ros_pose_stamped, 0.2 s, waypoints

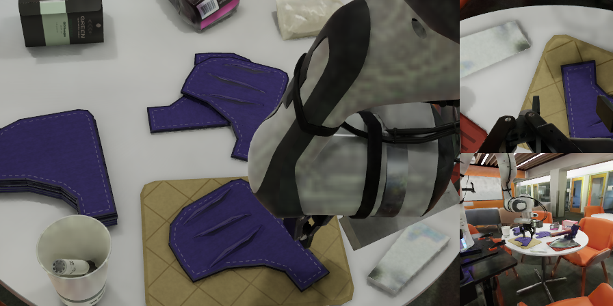R 466 -20 79, 2 -1 -100, -42 91 -2, 66. Camera -14 191 871, 60 -9 -79, -5 -100 8
pose: {position: {x: 0.4657, y: -0.0203, z: 0.0787}, orientation: {x: -0.214, y: 0.977, z: -0.007, w: 0.007}}
gripper: {position: 0.0661}

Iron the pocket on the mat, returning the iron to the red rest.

pose: {position: {x: 0.5044, y: -0.0550, z: 0.1265}, orientation: {x: -0.137, y: 0.991, z: 0.000, w: 0.000}}
